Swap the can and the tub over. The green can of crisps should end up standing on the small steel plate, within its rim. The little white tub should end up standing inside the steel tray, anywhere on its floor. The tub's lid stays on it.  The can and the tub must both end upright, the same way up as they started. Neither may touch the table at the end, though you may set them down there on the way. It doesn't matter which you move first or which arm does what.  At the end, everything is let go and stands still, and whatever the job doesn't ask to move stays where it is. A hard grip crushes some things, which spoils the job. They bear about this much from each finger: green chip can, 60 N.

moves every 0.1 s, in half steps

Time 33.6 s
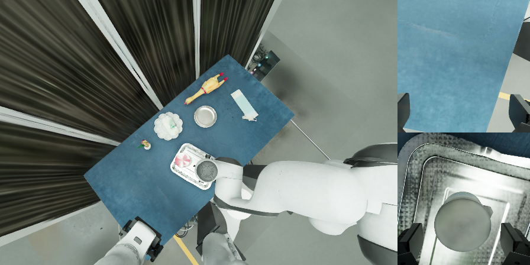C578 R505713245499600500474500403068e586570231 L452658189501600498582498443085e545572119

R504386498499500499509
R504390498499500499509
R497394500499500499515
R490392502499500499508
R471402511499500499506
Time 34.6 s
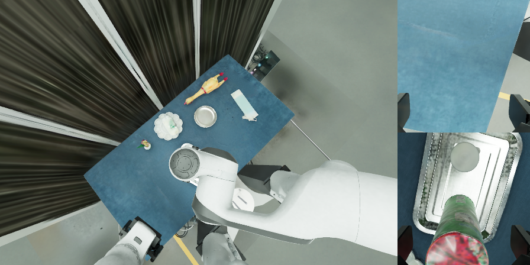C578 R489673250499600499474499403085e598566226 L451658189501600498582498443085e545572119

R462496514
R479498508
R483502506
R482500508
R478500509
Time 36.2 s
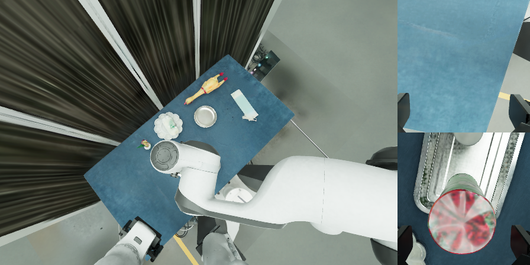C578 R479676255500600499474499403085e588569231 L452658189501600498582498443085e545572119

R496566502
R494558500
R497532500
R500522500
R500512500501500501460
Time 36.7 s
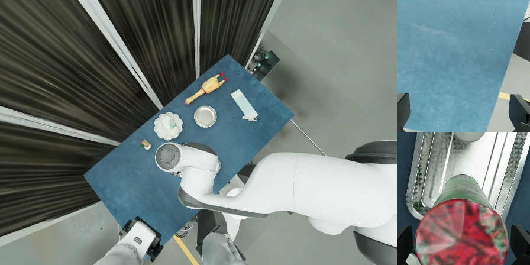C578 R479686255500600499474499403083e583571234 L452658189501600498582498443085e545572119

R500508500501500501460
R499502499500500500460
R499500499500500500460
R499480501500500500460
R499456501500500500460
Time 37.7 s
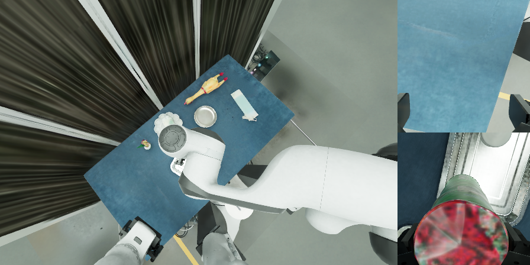C578 R484675267500600500474500404066e589569233 L452658189501600498582498443085e545572119

R525502558
R527498560
R528498561
R527498560
R525498558
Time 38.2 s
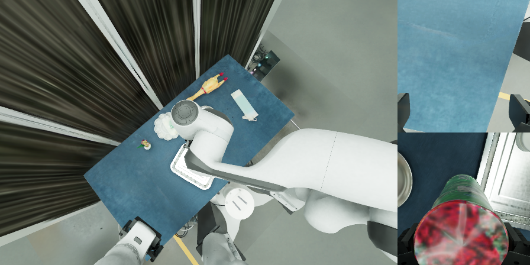C578 R491675283500600500474500404066e591568236 L452658189501600498582498443085e545572119

R524498560
R524500560
R524500560
R524500560
R524498560
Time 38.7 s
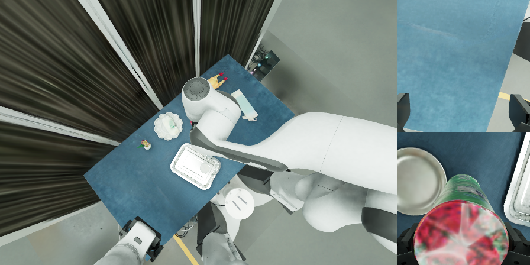C578 R498675300499600500474500404066e592569239 L452658189501600498582498443085e545572119

R524500563
R524500563
R524500560
R513498533
R510500528
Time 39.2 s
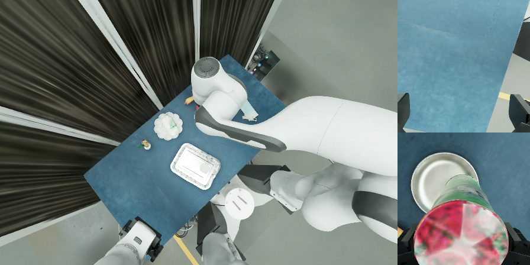C578 R504675313499600500474500404066e591570243 L452658189501600498582498443085e545572119

R510502528
R516502539
R511502526
R500508508
R499516504
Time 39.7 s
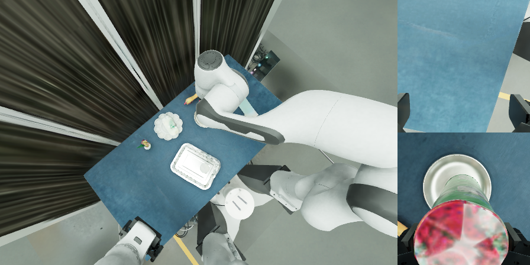C578 R506677319500600500474500403066e590571245 L452658189501600498582498443085e545572119

R500518508
R502516510
R502510507
R502512507
R502514507
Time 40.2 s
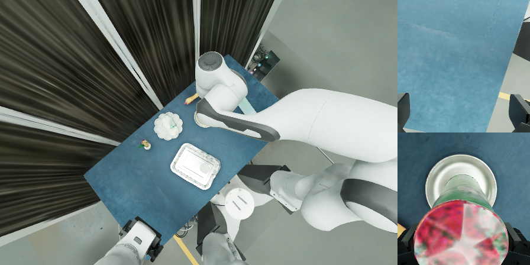C578 R507680321500600500474500403066e589572247 L452658189501600498582498443085e545572119

R502512507
R500504503
hold
hold
hold
hold
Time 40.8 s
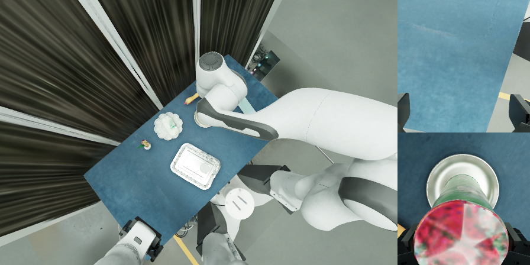C578 R507682322499600500474500403066e588572248 L452658189501600498582498443085e545572119

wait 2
R500516500
R500532500
R500534500
R499522501
R499504501
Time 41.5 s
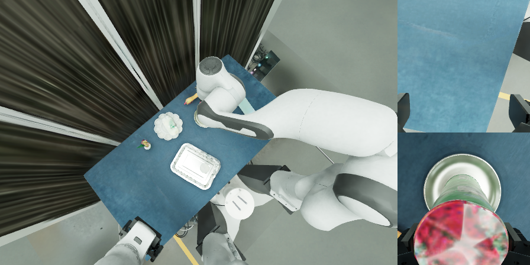C578 R507687322499600500474500403066e587573249 L452658189501600498582498443085e545572119

hold
R500502500500500500519
R500500500500500500519
R500500500500500500519
R500502500500500500513
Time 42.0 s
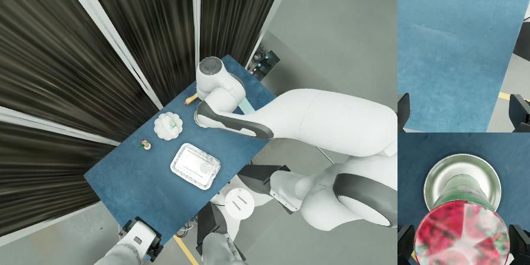C578 R507687322499600500474500403081e587573249 L452658189501600498582498443085e545572119

R500476500
R500452500
R501412499
R503392497
R501432499
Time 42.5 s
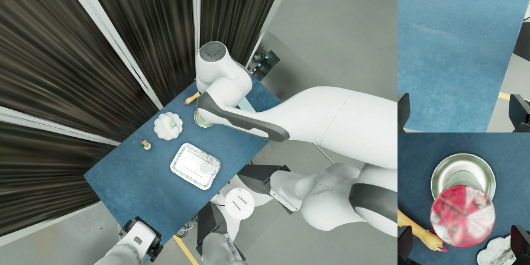C578 R507669322499600500474500403085e591570245 L452658189501600498582498443085e545572119

R501482499
R500520500
R497510503
R500494500
R501496499
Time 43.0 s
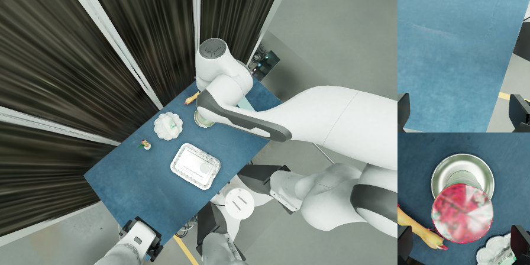C578 R507669322499600500474500403085e592570245 L452658189501600498582498443085e545572119

hold
hold
hold
hold
hold
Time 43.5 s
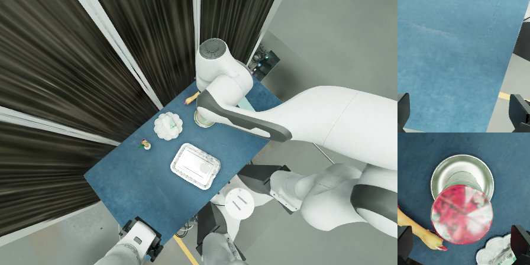C578 R507669322499600500474499403085e592570245 L452658189501600498582498443085e545572119

hold
hold
hold
hold
hold
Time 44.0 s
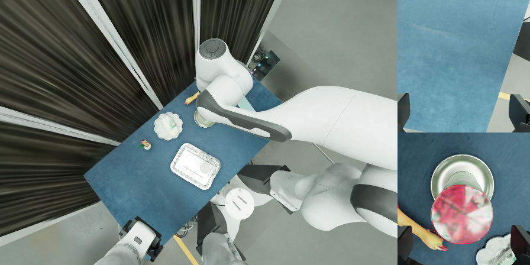C578 R507669322499600500474499403085e592570245 L452658189501600498582498443085e545572119

hold
hold
hold
hold
hold
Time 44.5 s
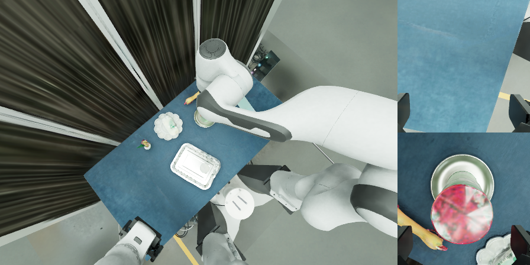C578 R507669322499600500474500403085e592570245 L452658189501600498582498443085e545572119

done
